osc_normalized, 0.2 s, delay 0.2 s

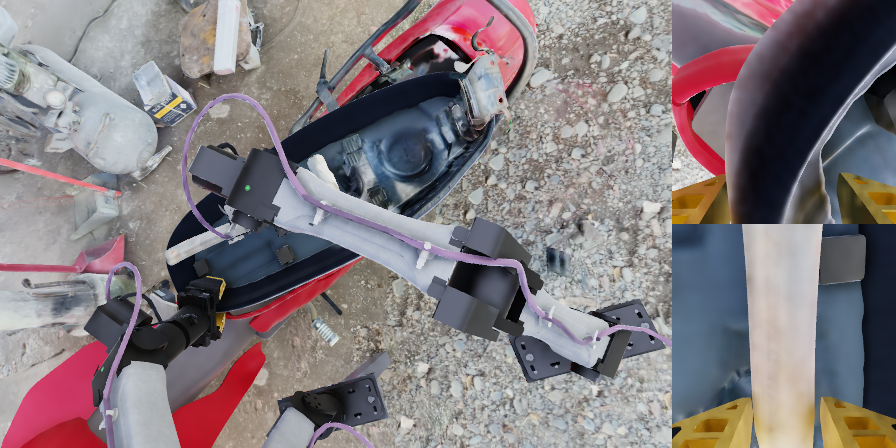R 367 137 755, 29 20 -94, 95 6 31, 31. L 258 355 700, 41 -10 -90, 79 -46 41, 50. Camera 134 -58 1317, 27 22 -94, -29 -91 -30

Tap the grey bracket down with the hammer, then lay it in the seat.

[0.000, -0.003, 0.006, 0.007, -0.004, 0.002, 1.00, 0.000, 0.000, 0.000, 0.000, 0.000, 0.000, 0.78]
